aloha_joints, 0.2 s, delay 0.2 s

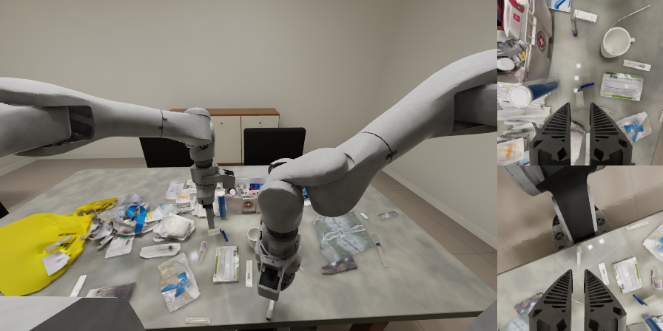R joints 22 -30 -120 -147 1 -44 65, 46 -45 75, 14 -4 -99, 33 95 0, 28. L joints -13 37 108 -96 -36 64 -55, 273 164 75, 1 0 -100, -98 -19 -1, 48. Base. Camera -242 26 574, 89 0 -46, 0 -100 0
[-0.227, 0.654, 1.887, -1.680, -0.628, 1.124, -0.961, 0.40, 0.377, -0.526, -2.089, -2.568, 0.012, -0.770, 1.143, 0.23, 0.000, 0.000, 0.000]

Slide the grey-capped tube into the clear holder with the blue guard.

[-0.221, 0.625, 1.887, -1.626, -0.669, 1.152, -0.954, 0.42, 0.434, -0.488, -2.121, -2.561, 0.100, -0.771, 1.067, 0.23, 0.000, 0.000, 0.000]
